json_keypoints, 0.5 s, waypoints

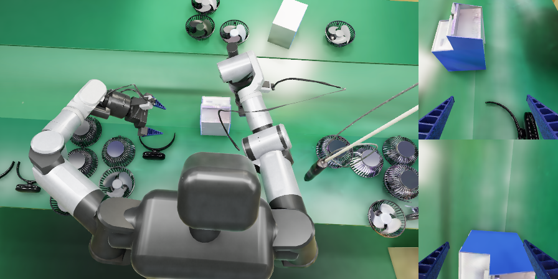R 517 -122 179, 7 -23 -97, -99 -9 -5, 100. L 418 191 190, 0 -79 -62, -100 0 -1, 102. Camera -35 -11 1271, 34 1 -94, 6 -100 0
{"right": {"points": [508.3, -95.0, 295.8, 576.7, -116.9, 182.6, 457.7, -127.8, 176.0]}, "left": {"points": [417.6, 285.4, 264.4, 356.8, 191.2, 190.0, 478.7, 190.6, 190.9]}}

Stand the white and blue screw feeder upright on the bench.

{"right": {"points": [491.7, -58.8, 327.4, 553.4, -53.9, 208.5, 434.3, -63.3, 206.4]}, "left": {"points": [417.9, 285.1, 264.7, 356.2, 190.8, 190.5, 479.6, 190.0, 191.5]}}
